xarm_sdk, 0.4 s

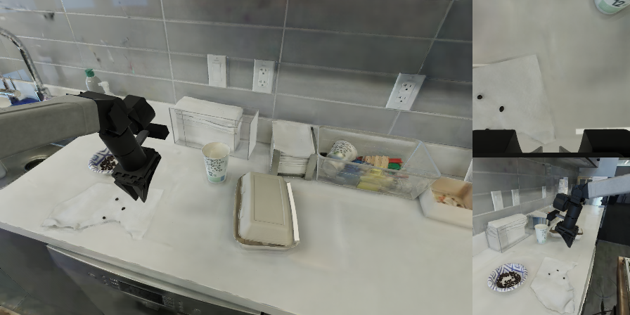R 376 -20 106, 24 -2 -97, 3 -100 2, 20. Camera 53 -374 564, 75 24 -62, 32 -95 2
arm.set_servo_cartesian([376.2, -20.3, 106.0, 178.6, -14.1, 2.2])
arm.set_gripper_position(232)

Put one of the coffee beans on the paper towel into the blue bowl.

arm.set_servo_cartesian([361.6, 81.5, 72.0, 180.5, -6.0, 13.0])
arm.set_gripper_position(230)
